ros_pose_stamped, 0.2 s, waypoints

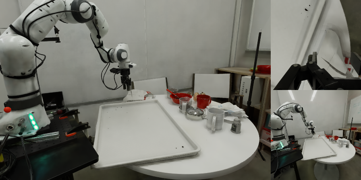R 626 255 118, -1 -3 -100, 5 100 -3, 63. Camera 63 -800 459, 50 82 -28, 84 -53 -5
pose: {position: {x: 0.6257, y: 0.2553, z: 0.1184}, orientation: {x: -0.027, y: -1.000, z: 0.014, w: 0.003}}
gripper: {position: 0.0632}

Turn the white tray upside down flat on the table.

pose: {position: {x: 0.6191, y: 0.2273, z: 0.1129}, orientation: {x: -0.121, y: -0.992, z: 0.043, w: 0.012}}
gripper: {position: 0.0499}
